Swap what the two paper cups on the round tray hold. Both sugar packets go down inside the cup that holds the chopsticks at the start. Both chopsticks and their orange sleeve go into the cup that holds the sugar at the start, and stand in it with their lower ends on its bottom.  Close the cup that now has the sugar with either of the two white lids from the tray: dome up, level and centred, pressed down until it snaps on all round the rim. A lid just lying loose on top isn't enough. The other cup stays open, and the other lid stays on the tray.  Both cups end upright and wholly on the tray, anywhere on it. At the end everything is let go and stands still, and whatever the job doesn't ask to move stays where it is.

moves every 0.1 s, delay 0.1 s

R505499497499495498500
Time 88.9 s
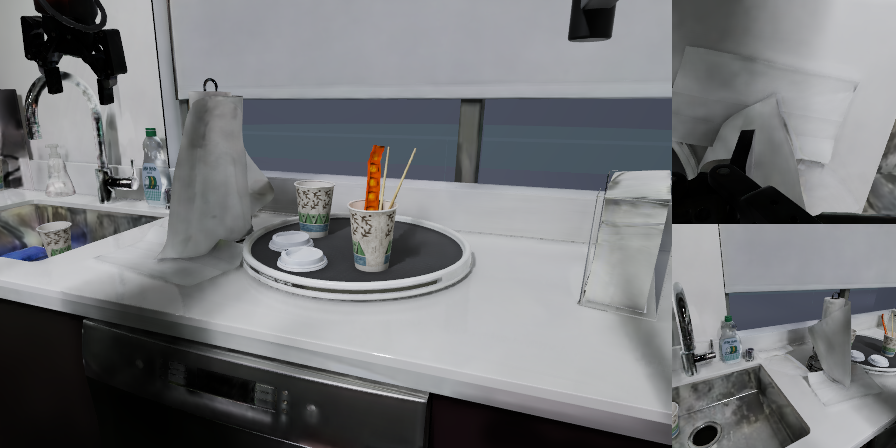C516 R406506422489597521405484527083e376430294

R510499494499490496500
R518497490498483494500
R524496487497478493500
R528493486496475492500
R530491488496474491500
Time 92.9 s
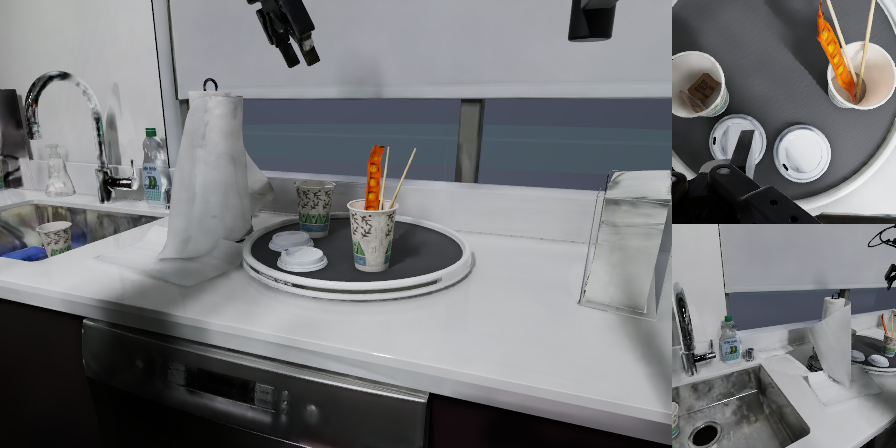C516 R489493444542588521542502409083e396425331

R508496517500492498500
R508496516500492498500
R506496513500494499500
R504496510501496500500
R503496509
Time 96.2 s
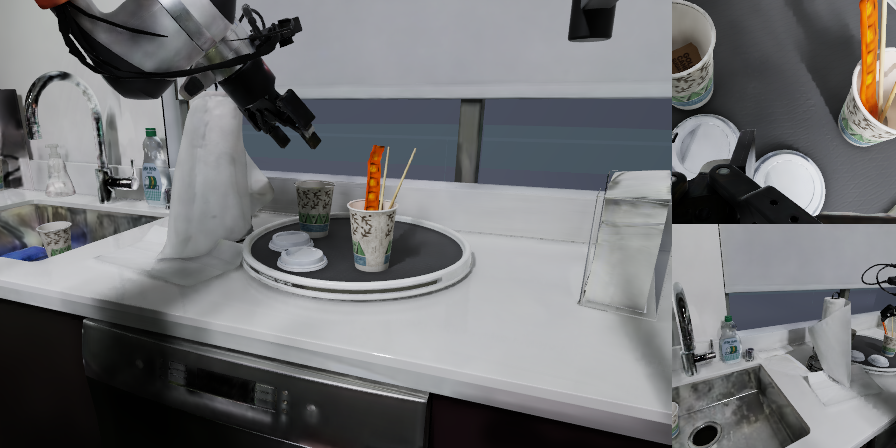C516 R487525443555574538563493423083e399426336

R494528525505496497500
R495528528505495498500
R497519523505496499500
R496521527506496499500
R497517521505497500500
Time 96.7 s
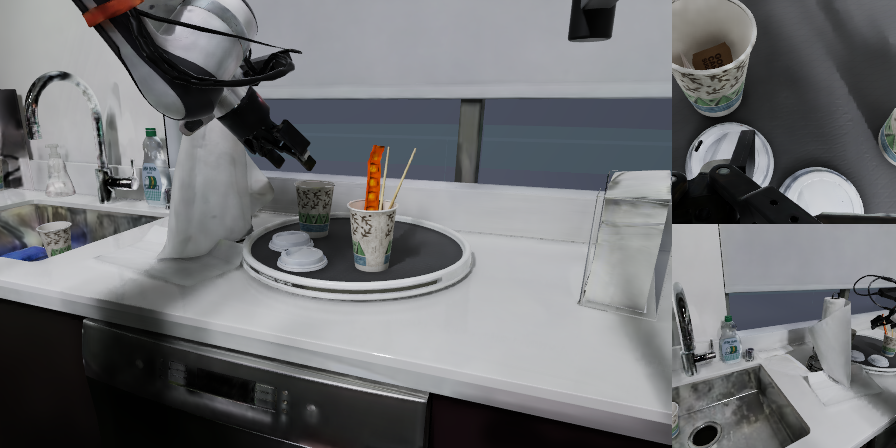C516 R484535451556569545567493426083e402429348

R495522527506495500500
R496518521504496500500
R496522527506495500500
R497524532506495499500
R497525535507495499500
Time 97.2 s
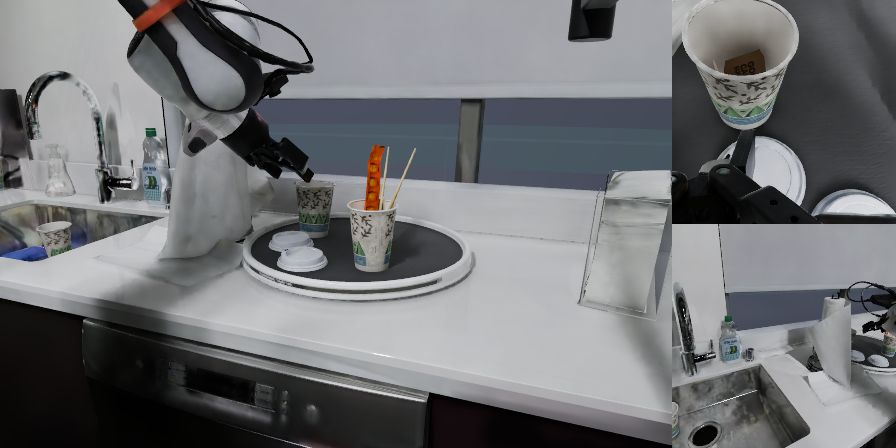C516 R482541459556565552571495430083e405433356

R499522532507496499500
R499519529506496499500
R501514525506497499500
R501510521505497500500
R501507518505498500500
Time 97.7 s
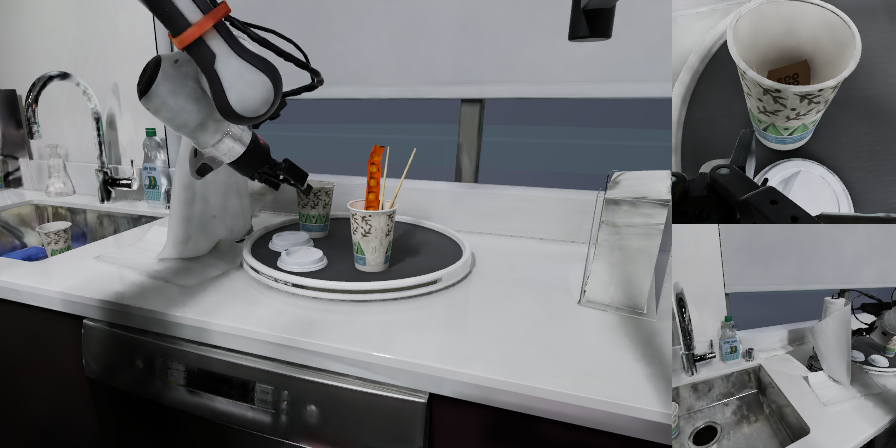C516 R481549470554560559575497434083e409439364

R501505514504498500500
R501504512504498500500
R500504511504498500500
R500504510504498500500e513504498
R500504510504498500500e514504498
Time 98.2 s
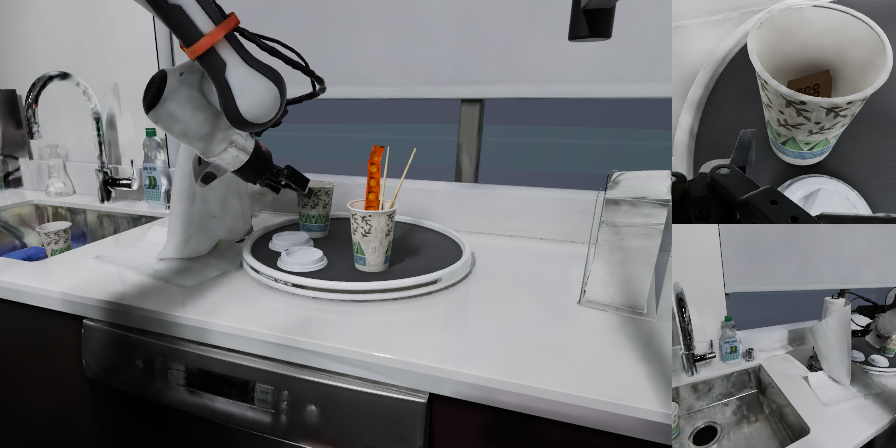C516 R481551475554558561576498435083e411441367

R501503508503498500500
R502501505
R501499503
R500497503
R500497502
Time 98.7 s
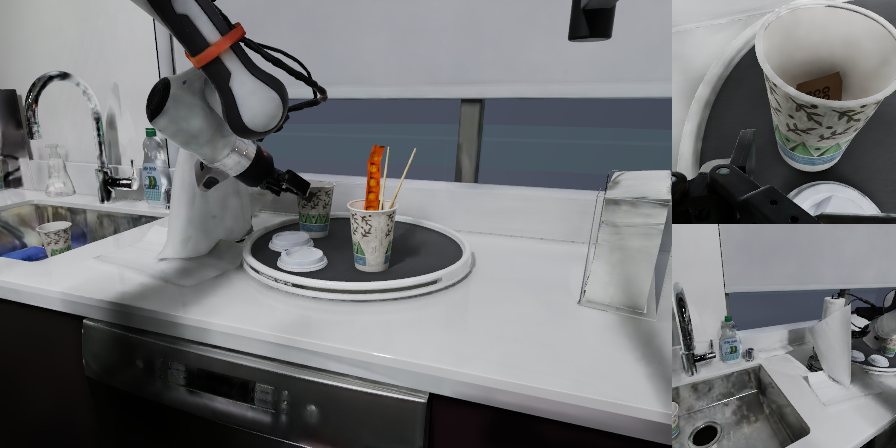C516 R481553477553557563577499436083e414442367

R500497501
hold
hold
hold
hold
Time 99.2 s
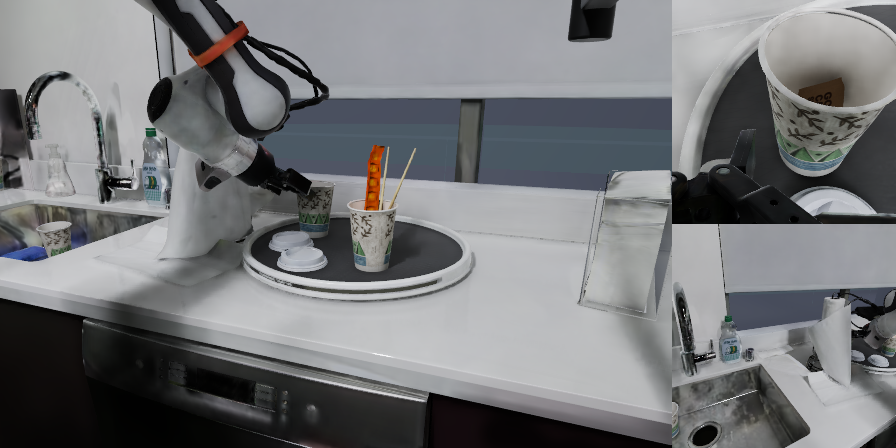C516 R481552477553556564578499437083e415442366

hold
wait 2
R504511504
R508523508
R511533513
R513539516
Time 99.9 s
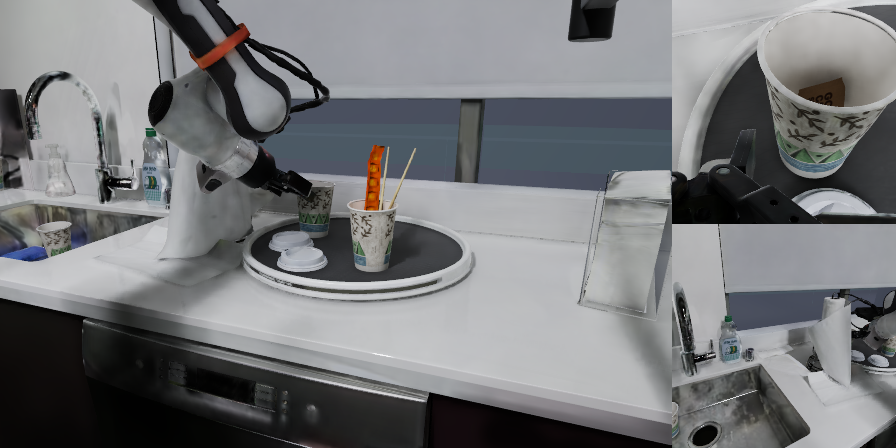C516 R482554478553555564577500437083e416444367

R513536516
R514528518e524526513
R514519518e522522509
R514512517
R514508514
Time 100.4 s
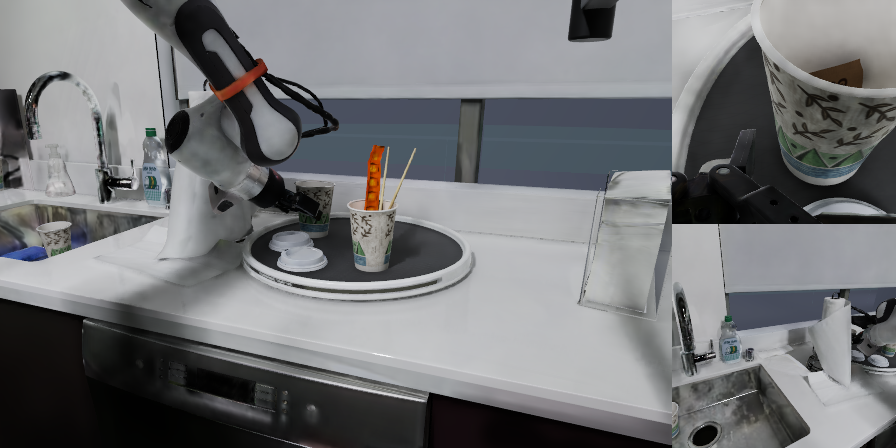C516 R486564483553555565577501437083e421451372

R510507513
R507507512
R506507511
R506507510e513513502
R505508509497500502500e513512501
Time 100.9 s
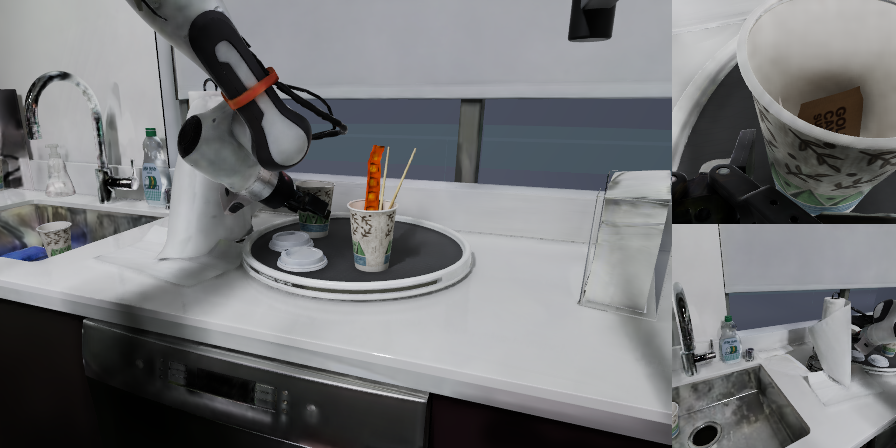C516 R490564486554554565577500436083e424454374

R504508505497500502500
R503508503497500502500
R500507501497499502500
R498506501497499502500
R498505501497499502500
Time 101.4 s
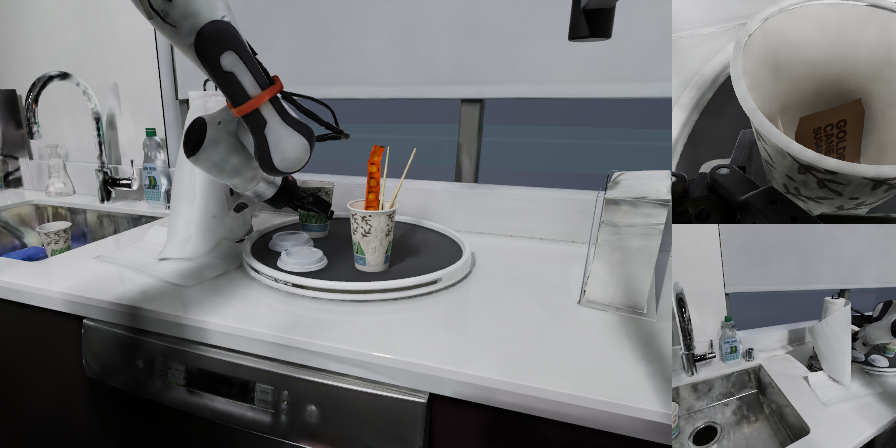C516 R491565488554554565577500436083e427456374

R498505501497499502500
R499505501
R500504500
R500503500
hold
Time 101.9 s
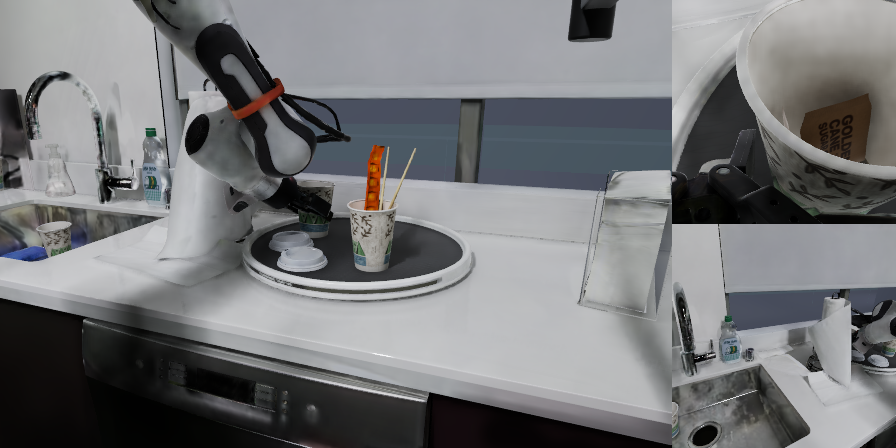C516 R491566488552556564577500437083e427457374

hold
hold
hold
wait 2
R500499499500500499474
R500499499500500499474
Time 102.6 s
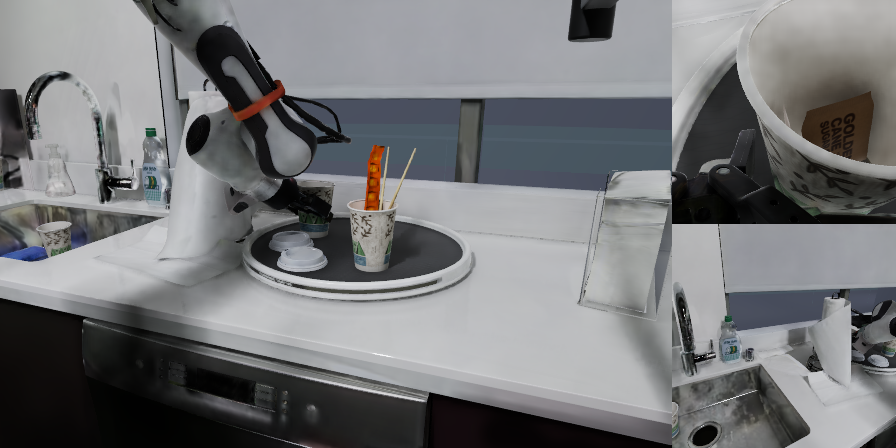C516 R491566488552556564577500437082e428457374

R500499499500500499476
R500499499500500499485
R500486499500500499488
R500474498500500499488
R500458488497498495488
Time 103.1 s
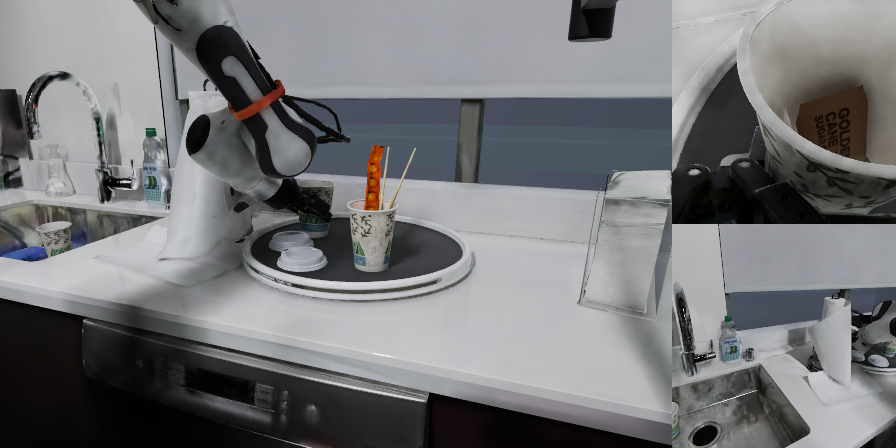C516 R491566489552556564577500437069e427457374

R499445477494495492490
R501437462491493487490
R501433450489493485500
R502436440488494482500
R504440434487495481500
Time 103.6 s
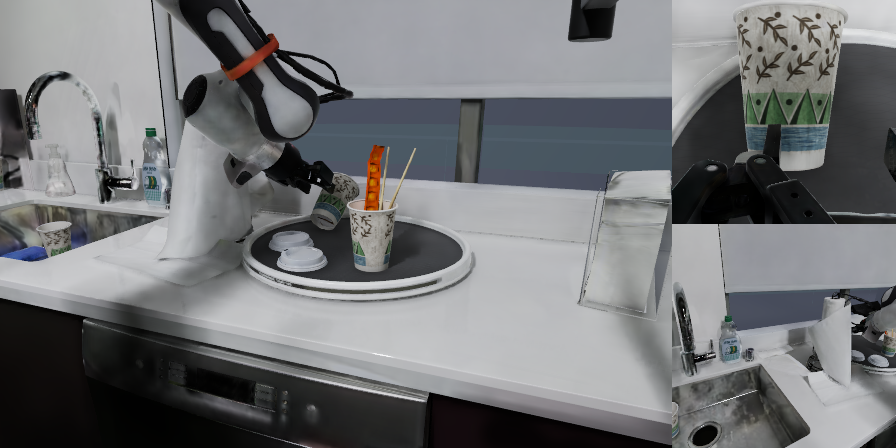C516 R493548482554555563581485444057e422448368

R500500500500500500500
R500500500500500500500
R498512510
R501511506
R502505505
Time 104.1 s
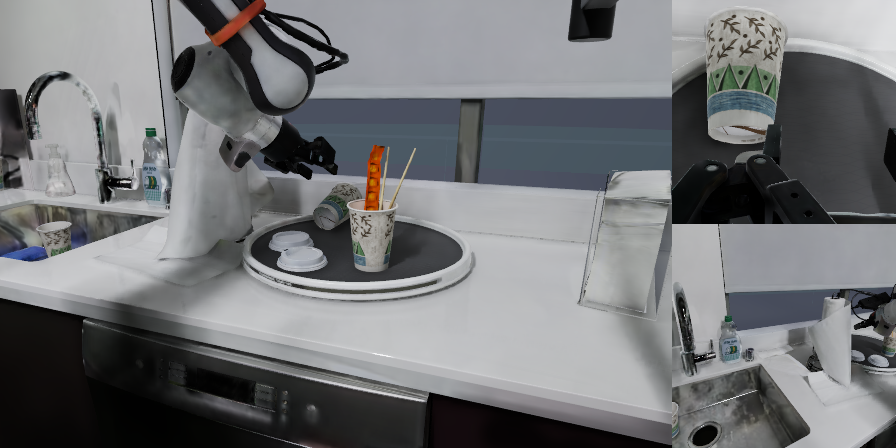C516 R495541475556555562581476447057e417441363

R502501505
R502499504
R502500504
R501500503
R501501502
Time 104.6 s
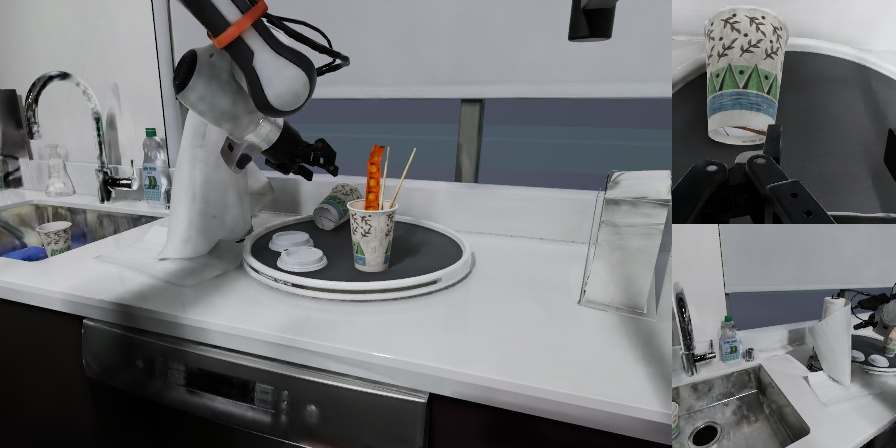C516 R495541476556554562581476447057e417442363

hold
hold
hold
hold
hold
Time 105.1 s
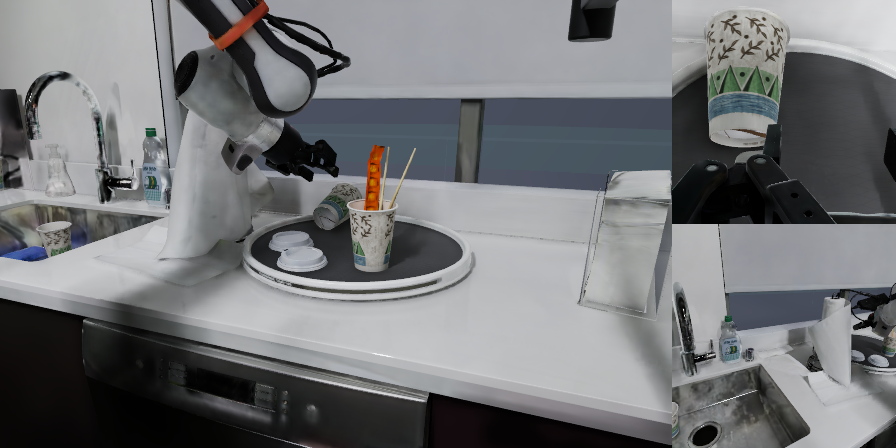C516 R495542476556554562581477446057e417442364

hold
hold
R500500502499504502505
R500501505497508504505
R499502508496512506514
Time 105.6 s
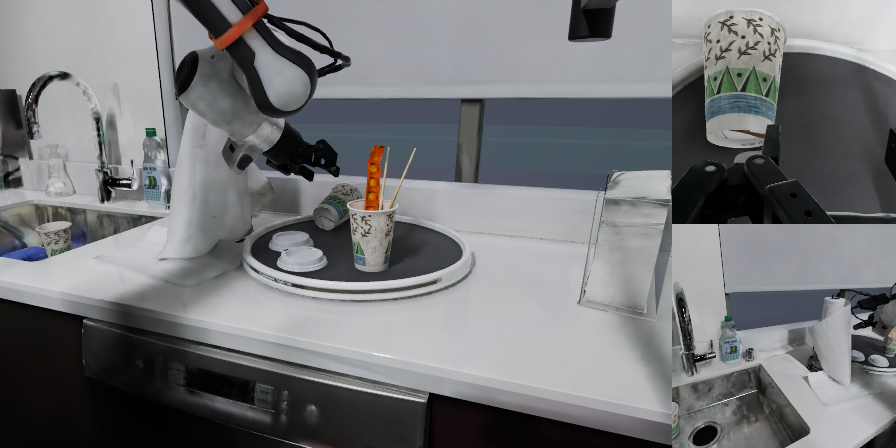C516 R496541476558555560579478443062e416443366

R498502510495510505509
R499504511494511507507
R500506510494510507510
R503508507494510508511
R503511506492512511510
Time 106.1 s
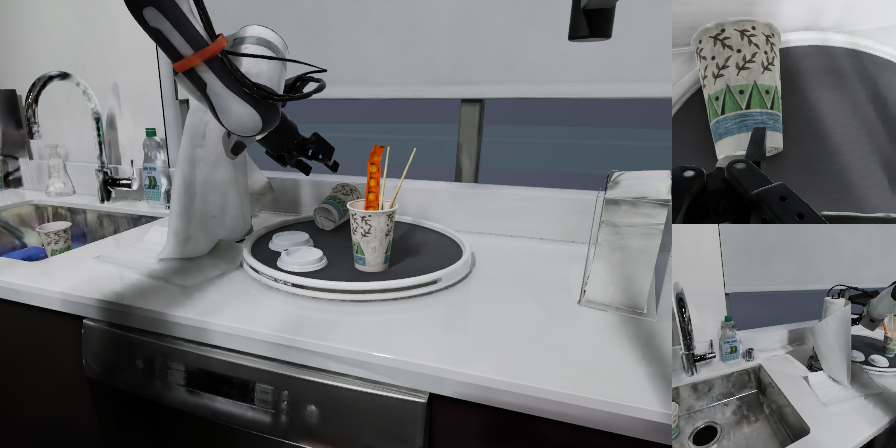C516 R495540482561561550573482434076e412444370

R505515507490512514500
R504518510489512518500
R502522514488506521500
R504523518488499522500
R507519512491497516500
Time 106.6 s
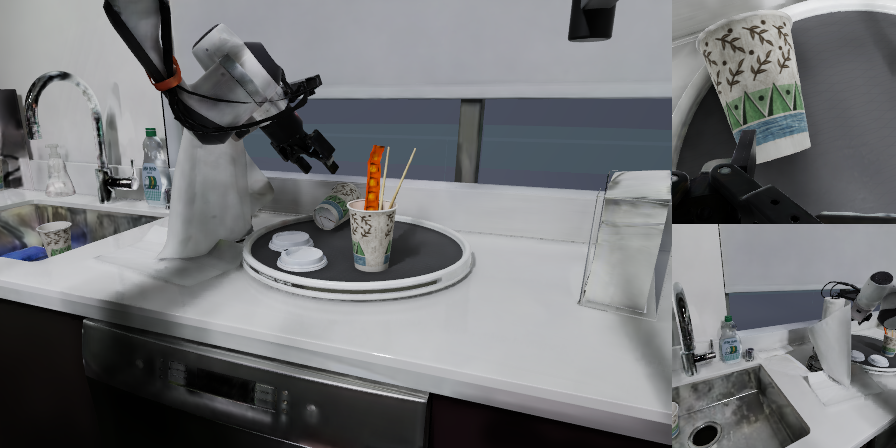C516 R495543488554576536566488426082e414447372

R508519512492492515500
R506520512492489514500
R503518511493489513500
R502516511494488512500
R501514509494488511500
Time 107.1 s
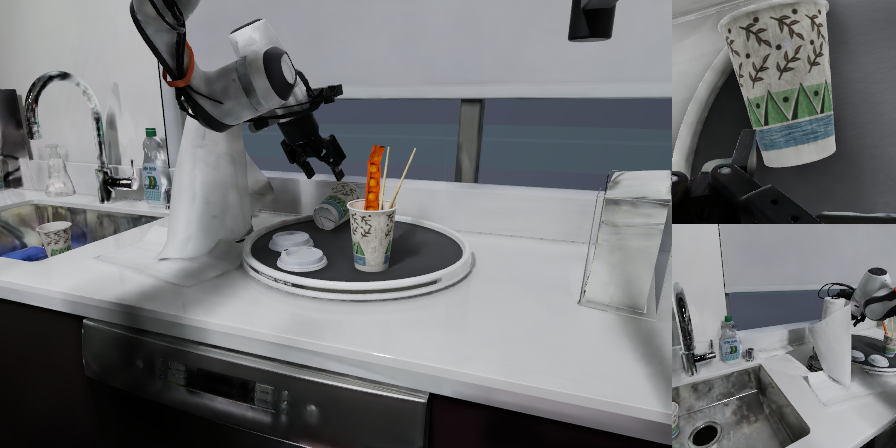C516 R496548493539586534574493433082e424453373

R500513508494488510500
R499511507495489509500e530522494
R498510507495489509500e531524493
R500510506495488509500
R503509506495487508500
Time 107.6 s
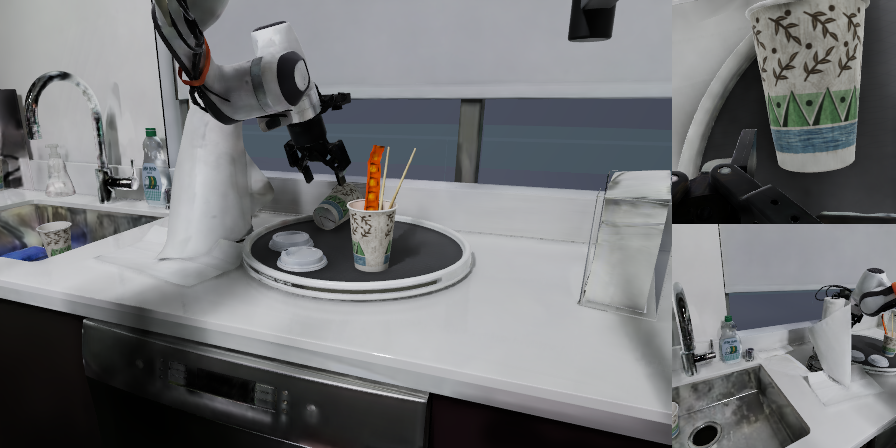C516 R496551497527590533582496443082e432460372

R503508505496489507500
R502505504498492505500
R502503502499495504500
R500501500499496503500
R497499499498496503500
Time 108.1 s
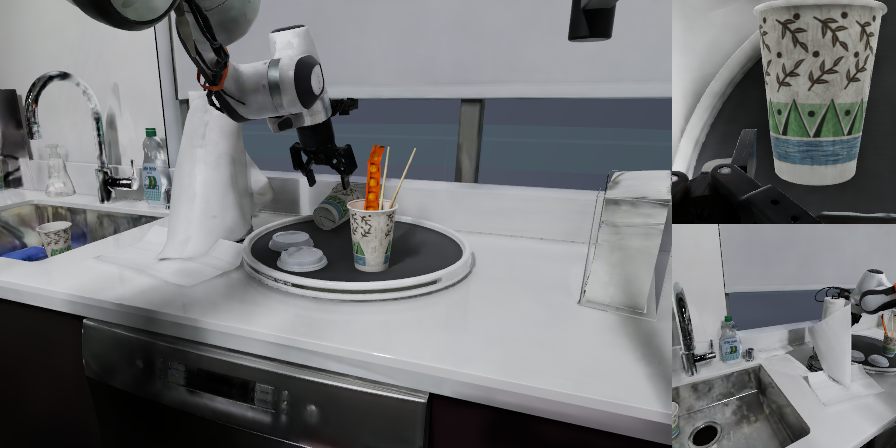C516 R498554498521592533586499449082e440467370

R496498498498496503500
R497498498498497502500
R499499498
R499501498
R499502499
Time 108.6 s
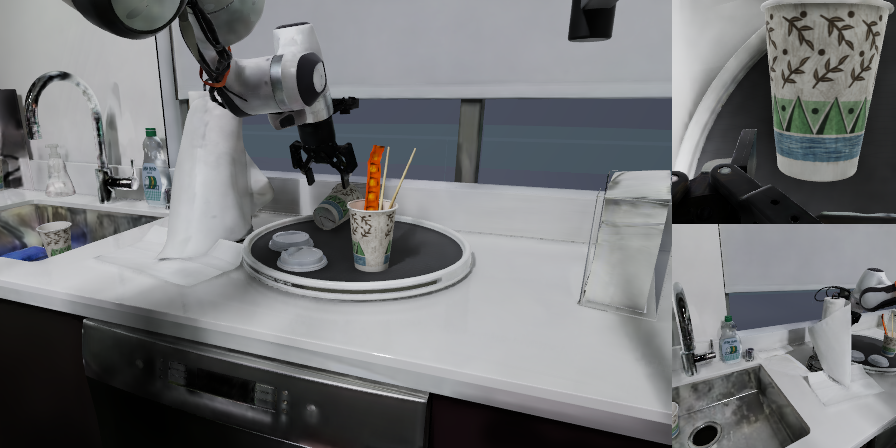C516 R497553498518593532588500452082e441468370

R499502500
R499501500
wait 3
R502511504
R504523508
R506532512
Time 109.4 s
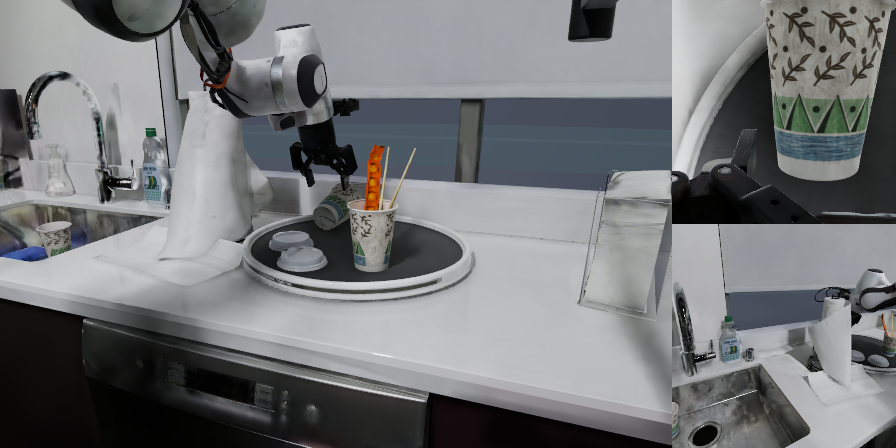C516 R497555498517593532588500452082e442469370

R508538516e510539514
R509535517e509540513
R509531517
R509526515
R509521513
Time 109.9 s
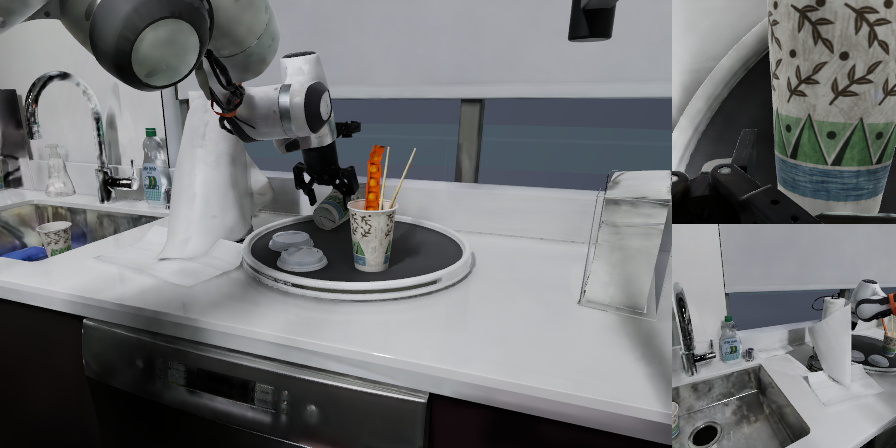C516 R498567501516593532589500454082e444479373

R506513511
R503506509e501516505
R502501507e501510503
R501499506
R502499504501503500475
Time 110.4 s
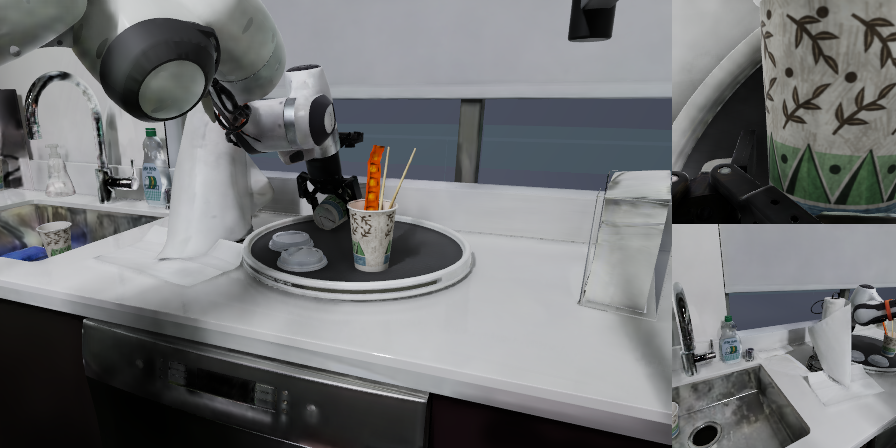C516 R500571503517593532589500454082e445485375

R502499502501503500475
R501499502501503500478
R500500501500502500486
R498493498500503500489
R497485495500504500489
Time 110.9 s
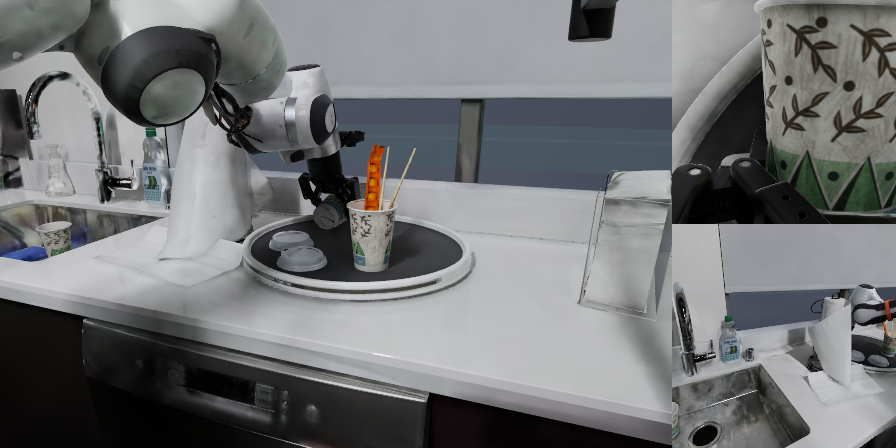C516 R500571504517593532588500453068e445486375

R497485491501510501489e505487489
R498488486500515502490e504483488
R498492482500520502490
R496497480500523503490
R495497478500525502490
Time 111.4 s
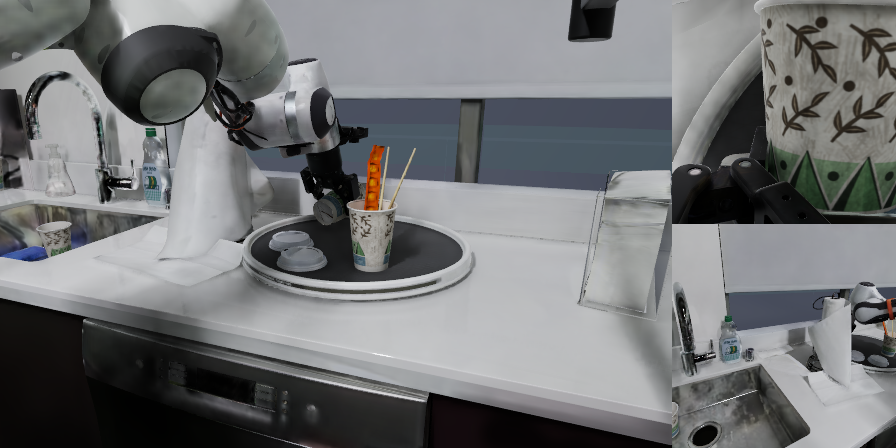C516 R501568503520593532579504438068e446485374

R495497476499526502490
R497496474499526501490
R498495473498526501490
R499495473498526501490
R499495474498526501490
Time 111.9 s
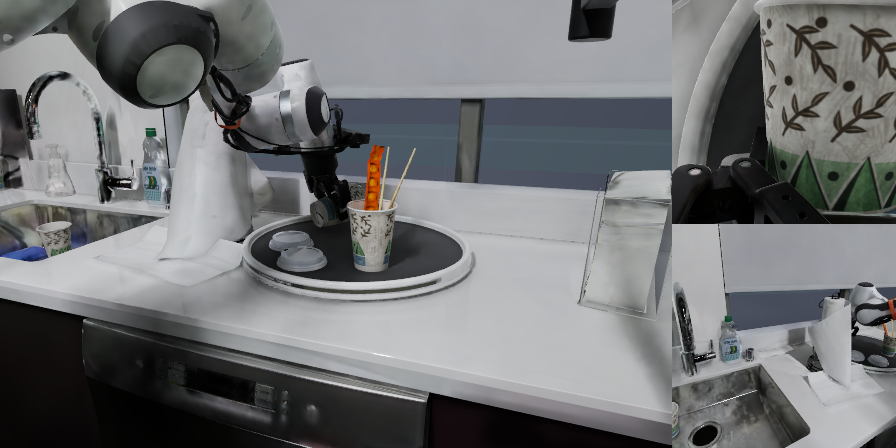C516 R500569499523594527554510417068e445481373

R498495474499527501490
R498495475499527501490
R497495474499527501490
R497495474499527502490
R497495476498524502490
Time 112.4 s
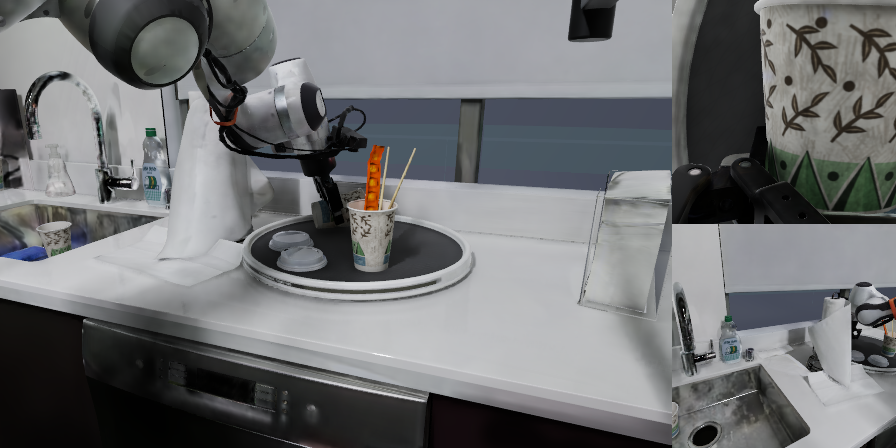C516 R501570494527594519523513404068e444478373

R497495477498521502490
R497498482498514501490
R497501485499509500490
R496503487498505500490
R496505488498503499490
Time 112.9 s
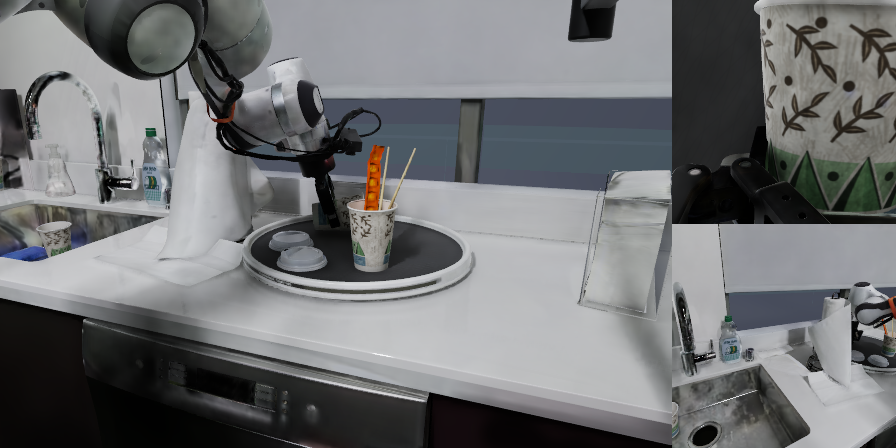C516 R501571490528595513503513401068e442476374

R497503490
R497501491
R497501491
R497501491
R497501491
R497501491
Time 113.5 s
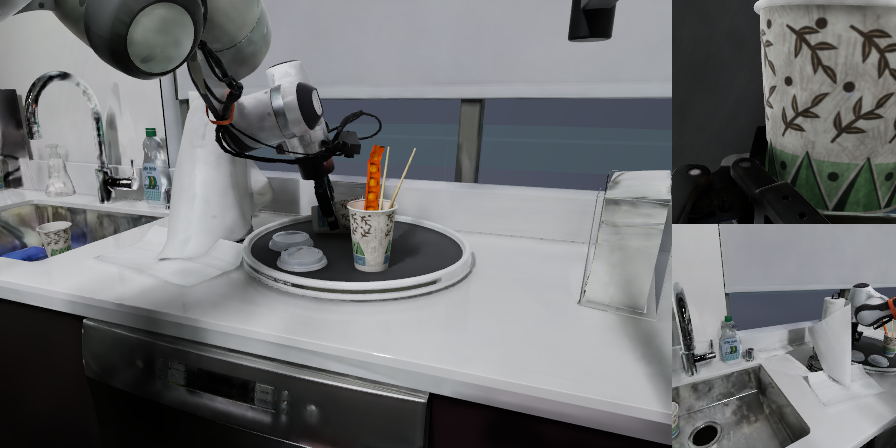C516 R500572489529595512501513401068e442476374

R497500492
R498500493
R499500495
R499500497
hold
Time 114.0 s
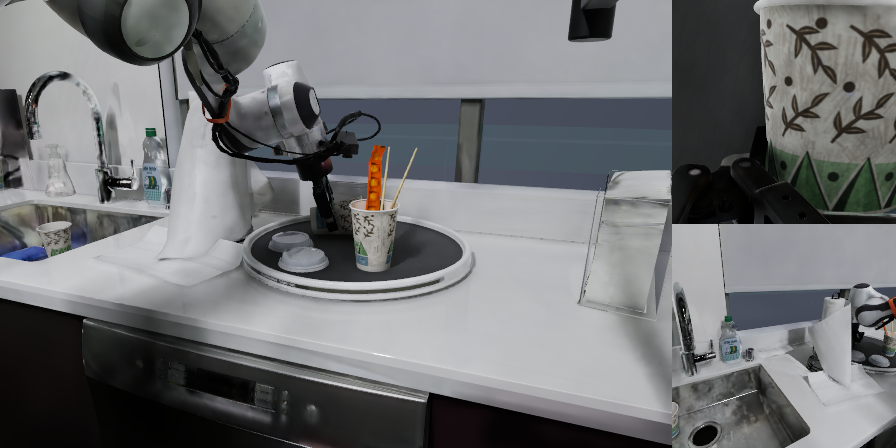C516 R500572487530595511501511401068e441474374

hold
R500500502
R500500502
R500500502
R500500502
R500500502
R500500502
R500500502
R500500502
R500500502
R500500502
R500500502
R500500502
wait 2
